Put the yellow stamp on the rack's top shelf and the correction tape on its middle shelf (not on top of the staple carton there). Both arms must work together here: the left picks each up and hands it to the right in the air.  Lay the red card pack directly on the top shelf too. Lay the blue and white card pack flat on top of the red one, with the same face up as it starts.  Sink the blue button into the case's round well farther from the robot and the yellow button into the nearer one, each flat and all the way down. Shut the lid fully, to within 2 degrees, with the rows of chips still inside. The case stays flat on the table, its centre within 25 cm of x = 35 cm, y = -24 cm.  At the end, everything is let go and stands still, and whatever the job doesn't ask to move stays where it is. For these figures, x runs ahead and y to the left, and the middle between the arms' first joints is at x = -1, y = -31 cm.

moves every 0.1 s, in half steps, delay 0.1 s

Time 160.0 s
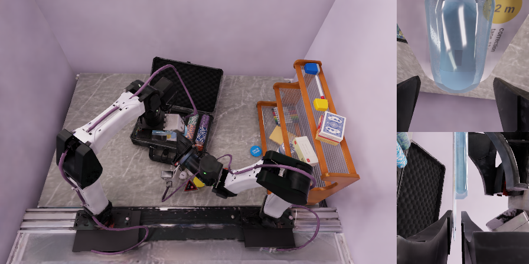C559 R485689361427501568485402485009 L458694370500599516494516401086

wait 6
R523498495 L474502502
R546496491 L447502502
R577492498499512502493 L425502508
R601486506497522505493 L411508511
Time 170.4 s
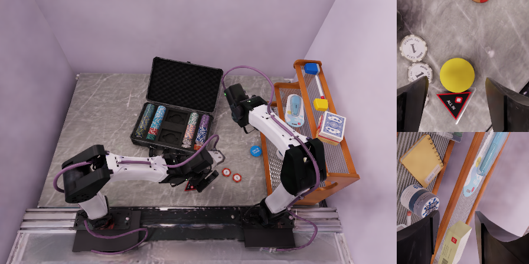C559 R576690384564558550545418536040 L512725336551578536558499419067

R500504500
R500504500
R500504500
R500504500
R500504500 L494516498498500503500
L491528496
L491536496498500506500
L492534497
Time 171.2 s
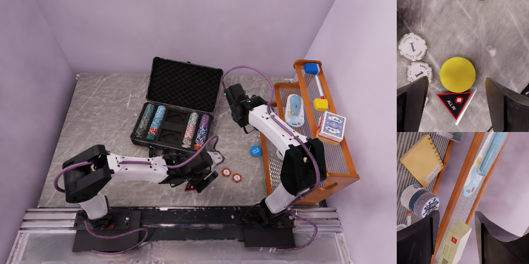C559 R576690384564558550545418536040 L510728336550579535558500419067

L498524499
L503516500
L509512501
L512512504
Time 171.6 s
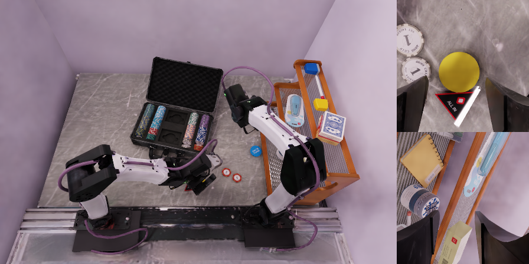C559 R577690384564558550545418536040 L509732335548580535558500419067

L515514503502500494500
L514510505502500494500
L510506503
L510500503
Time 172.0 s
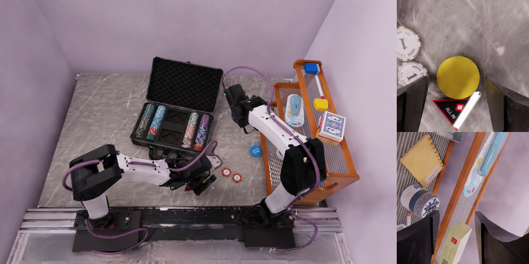C559 R577690384564558550545418536040 L510735336549580535558500419067

L509498501
L506498502
hold
L503500500500500500472
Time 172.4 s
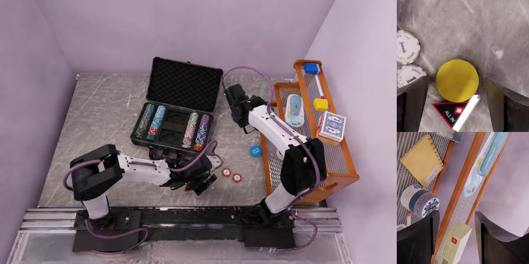C559 R577690384564558550545418536040 L511734336550579536558500419067

L503500500500500500472
L503500500500500500479
L503498500500500500490
L503498500500500500490
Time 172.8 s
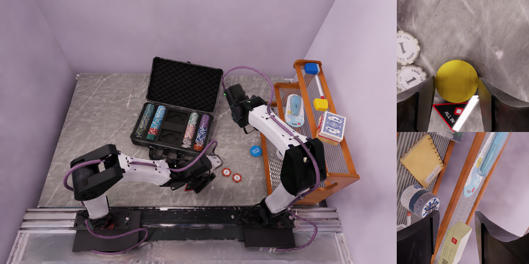C559 R576690384564558550545418536040 L511734336550579536558500419049

L500498500500500500490
L500498500
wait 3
R501504496515512510500 L506466502502500497490
R500506493530526524500 L510434503502500494490
R501510491545538534500 L509398501502500494490
R500510493554546541500 L509364504503500492490
R499510492559548544500 L497350515502492494490
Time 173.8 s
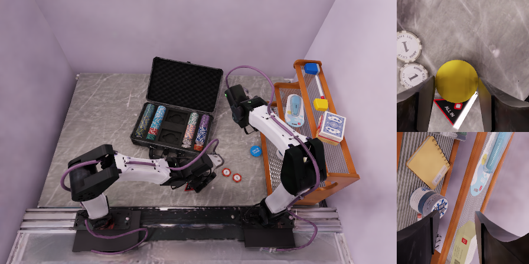C559 R577692383565558549554419524040 L511729336550579535558500419049

R497506493561550546500 L479358522498486499490
R495506494563550547500 L444412551491466509490
R493506495565550546500 L415458579486450517490
R493512493565550546500 L391488606482432519490
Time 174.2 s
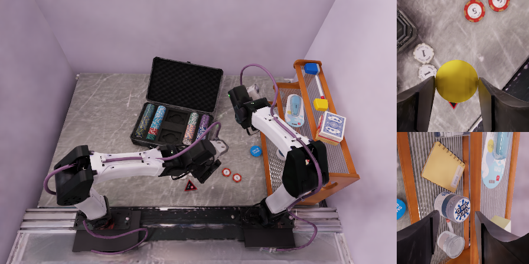C559 R577695381565558549570429492040 L513709339551577539563497422049

R493516493566552545500 L384496619482424519490
R493520493568552543506 L391494619481422516490
R493524490568554539506 L394492619482420514490
R493532485569556534510 L401502606485432511490
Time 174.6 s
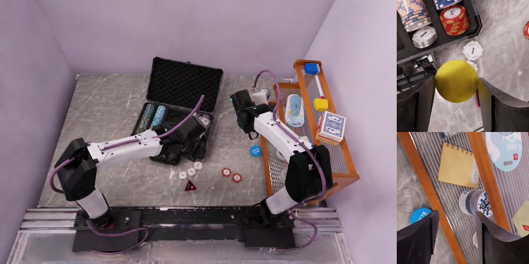C559 R577699379565558549576449459044 L498709358530583546587497450049

R492534484571558531506 L407512593489444509490
R494540484570558525509 L413536571490466510490
R493544483570558522505 L422554558490480510490
R494542484569556520509 L436548560497492505490
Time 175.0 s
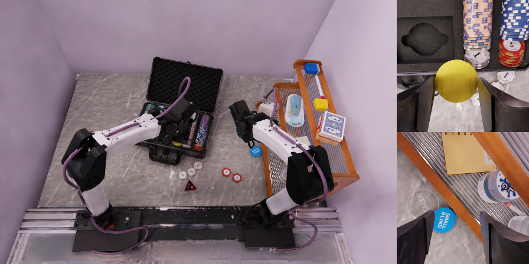C559 R576708374569556545567473431054 L485712372513587547597499476049

R496542485569556517506 L447544565502498501490
R498548486563550515508 L466530545
R500550486556546510500 L485516528502506497490
R502552494546534508500 L496506509501508498490
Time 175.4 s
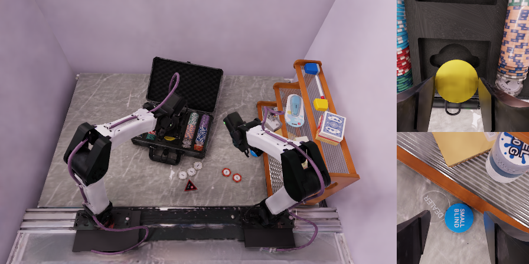C559 R575718371574553542549501413063 L477718381508588548598500482049

R500552507537524504500 L500506500500508497490
R499532512527512500500 L497506498498506499490
R498510513521506498500 L495508497
R499490512516502494500 L494504498
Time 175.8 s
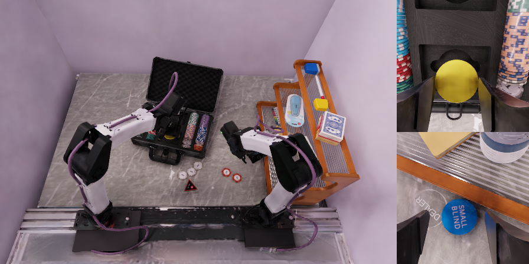C559 R574727370576551539537514408064 L477718381510587548598500480049

R500484510513500492500 L496500499
R502484504509500491500
R503486502507500490500 L499496502
R504488501504500491500 L497496500
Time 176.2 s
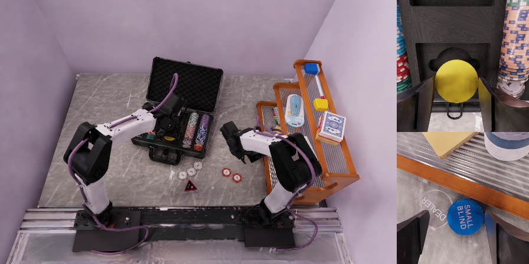C559 R574727371576550541536519409064 L478719381511588547597499478049

R506492499501500491500 L497496500
R505496496 L499496502
R503498495 L499496502
R502502497 L499496502
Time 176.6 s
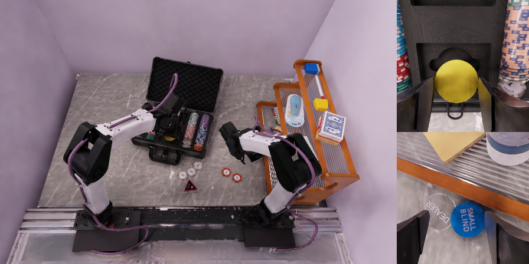C559 R574725372578546542536521409064 L477719381511588547597499478049

R500502497 L500496500
R498502499 L500496500
R500502500 L500496500
R498500503 L500496500
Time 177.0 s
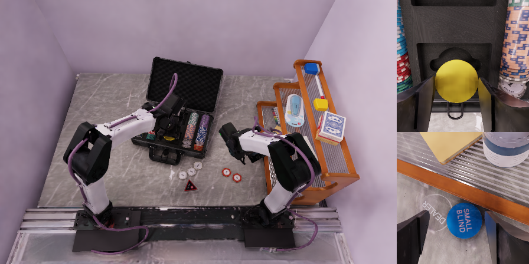C559 R575725371579546541537518409064 L477719381511588547598499478049

R498500503 L500496500
R498500503
R498500503
R498500503
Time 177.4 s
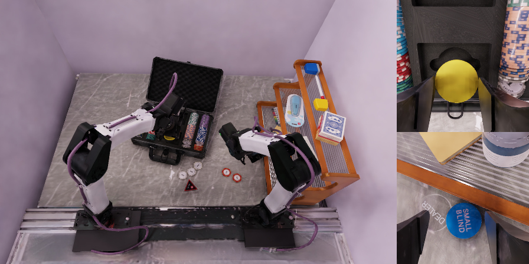C559 R575725371579546541537518409064 L477718381511587547598499478049

R498500503
R498500503
R498500503 L497524498498500503490
R498500503 L493542495
R498500503 L492548494495500504490
L493550500
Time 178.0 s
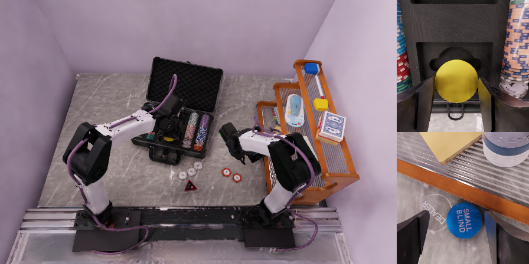C559 R575725371579546541537519409064 L476722379511588546598500478049

L499544509
L500542510
L502536511
L505524513499500502490
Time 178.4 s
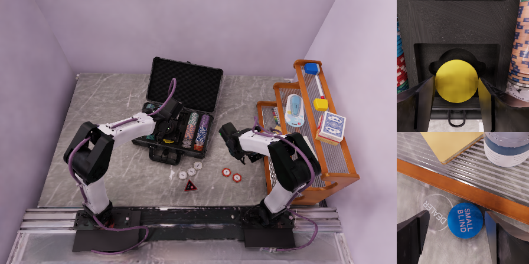C559 R575725371579546541537519409064 L476724380511588547598499478049

L507514517
L509510519500500500490
L509510521
L509508526
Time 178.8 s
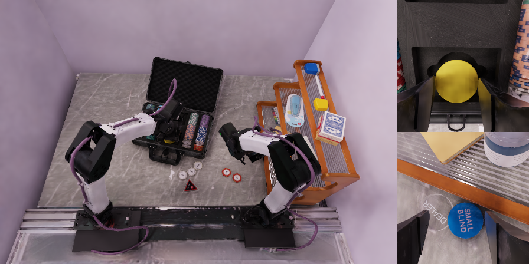C559 R575725371579546541537519409064 L477726381511588547598499479049

L507508525
L505506523
L506504519
L505504518
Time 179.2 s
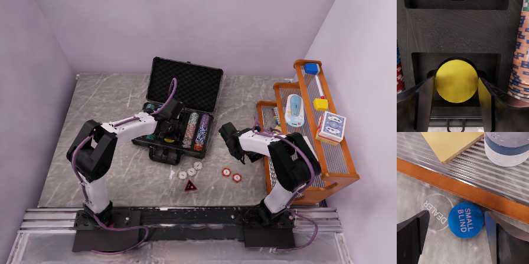C559 R575725371579546541537519409064 L477726382511587547598499479049

L506504516
L506504516
L505504511
L501504508
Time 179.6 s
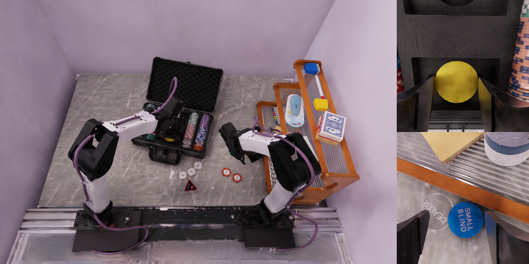C559 R574726371578546541537519409064 L477726383511588546598499479049

L501504508
L501502508
L503502507
L503502507
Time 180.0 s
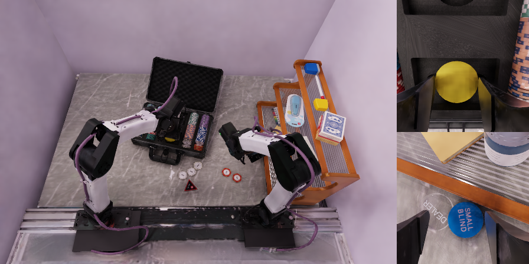C559 R574726371578546541537519409064 L477726383511588546598499478049

L503502507
L503502507
L503502507
L503502507
L503502507
L503502507503500500514
L503502507503500500510
L503502507503500500508
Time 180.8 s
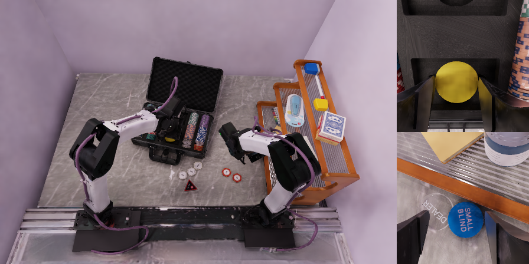C559 R574726371578546541537519409064 L478726385512587547598499478060

L496504495
L495504487
L493504485
L493504485
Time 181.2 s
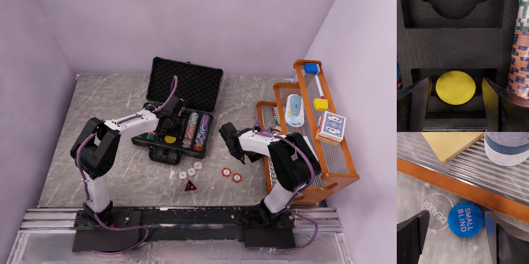C559 R574726371578546541537519409064 L478726386512587549598499478059

L493504485
L493504485
L492504487
L492504487
L491504489
L491504489
L491504489
L493504490
L494504491
L496502495
L498502496
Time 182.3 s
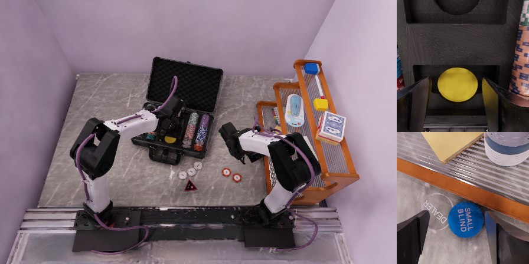C559 R574726371578546541537519409064 L477726385511587548598499478059

L500502497
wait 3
R502516494497500500500 L502472501501500498500
R505532489 L504442505504500498500
R506536487494500501500 L505436506505500496500
R506546485494500501500 L509414511509500494500
R506548485493500500500 L515398520515500489500
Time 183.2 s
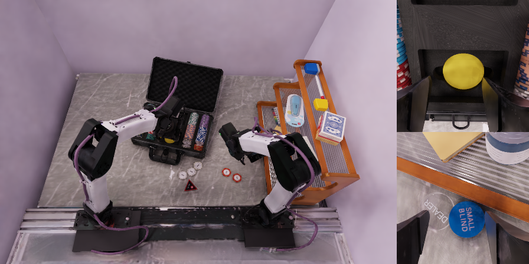C559 R574727371578547542537520409064 L475725381508590543598502479059

R508546486493500500500 L517394524516500487500
R505538489 L515400520516500487500
R504530491496500499500 L513416516515500489500
R506526492 L511430513514500490500
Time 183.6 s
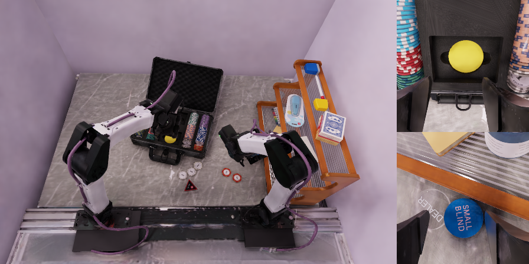C559 R574730371577547542537520409064 L474717380508590543598502478059

R506526492497500500500 L512436514514500490500
R507524490 L513438519515500489500
R506524487 L517438522515500489500
R506524487 L518438523516500487500
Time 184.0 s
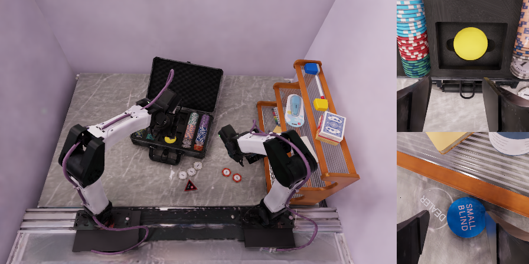C559 R573731372577547543537522410064 L471714377506591541598503478059

R506524487 L519436525516500487500
R509524487494500498500 L520438527516500487500
R508524486 L522442531519500487500
R508522486 L526448533519500487500
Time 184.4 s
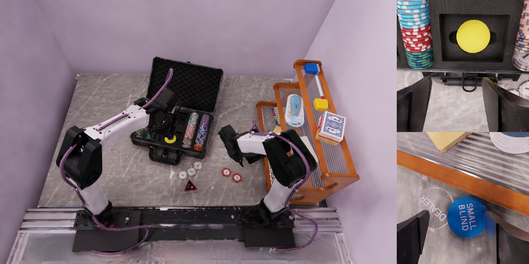C559 R573731373577547543537522410064 L470711375506592540598504478059

R509520484494500498500 L527450534519500487500
R509520484494500498500 L526454536518500486500
R508518486494500498500 L526454536518500486500
R505516489 L526456533516500487500
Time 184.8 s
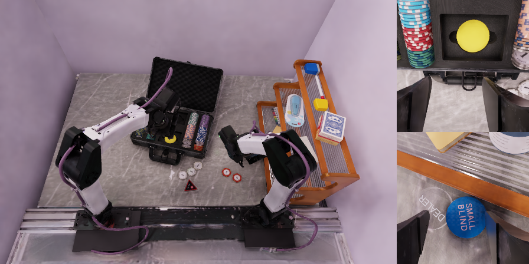C559 R574732372577547543537522410064 L471710376507591542598503478059

R504516491 L522468525514500490500
R501516491 L514482518510500493500
R500514493 L509496509505500496500
R500514493495502504500 L503502502
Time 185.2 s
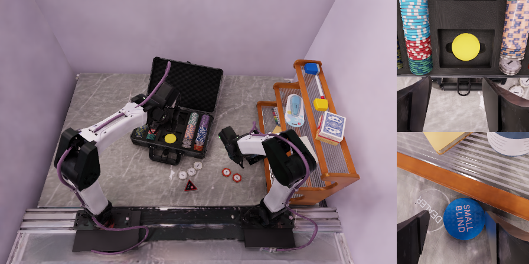C559 R574732372578546544538522410064 L473705379511587548598500478059

R500514493495502504500 L501506498
R500514493495502504500 L500506497
R500514493495502504500 L498506496
R499514492495502504500 L498506496
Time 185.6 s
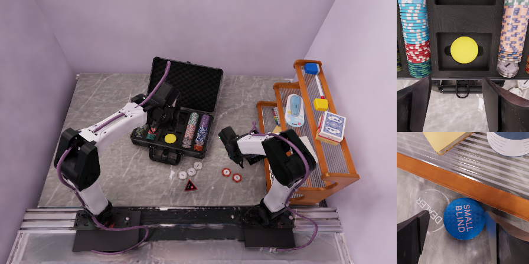C559 R574732372578545544538521410064 L474705380511587548598499478059

R499514492495502504500 L498506496
R499514492495502504500 L498506496
R497512493494500505500 L498506496
R497512493495500507500 L498506496
R497512493495500507500 L498506496
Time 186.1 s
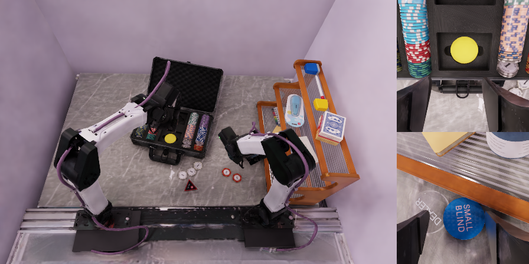C559 R575732372578544543538521410064 L474705380511587548598499478059

R494496498498502506500 L498506496
R492482501501502508500 L498506496
R496486492499502509500 L498506496
R498490482495502507500 L498506496
R499492480497502505500 L498506496
R501498481 L498506496
R502504484496500502500 L500504497
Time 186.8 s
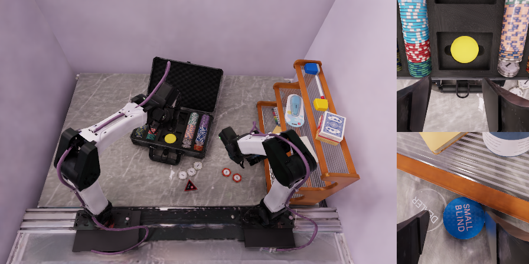C559 R575732371578546542537519409064 L473705380511587548598499478059

R502508484
R501506488496500499500
R496502499502500501500
R492502504
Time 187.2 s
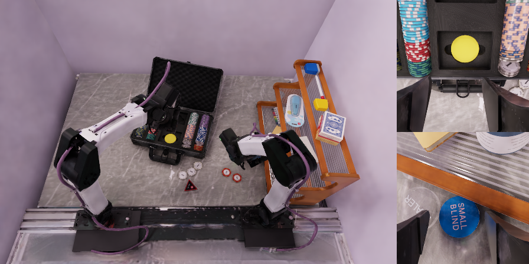C559 R575734369578548541537518409064 L473705379511587548598499479059

R492502504
R492502504
R492502504
R492502504504500505500
R492502504504500505500
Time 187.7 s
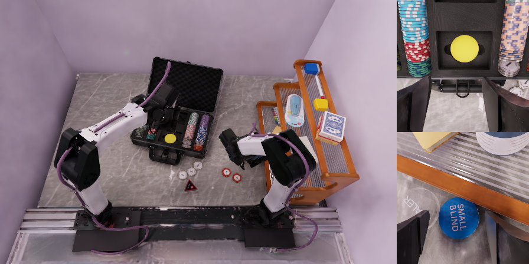C559 R575734369578547541538517409064 L473705379511587548598499478059

R492502504504500505500
R490502503
R492502504
R493502503
R492502504
R490502503
R492502501
R490502503
R493498507487500505500
R492492511470500504500
R492490511465500505489
R493486510466500503489
R493488495474496502471
R498492486478496499479
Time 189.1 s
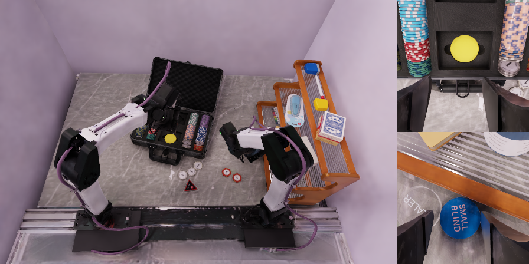C559 R575733371578553533536506407049 L473705379511587548598499478059

R500498483484496498473
R500502486490498497487
R500506490492498497490
R499514494
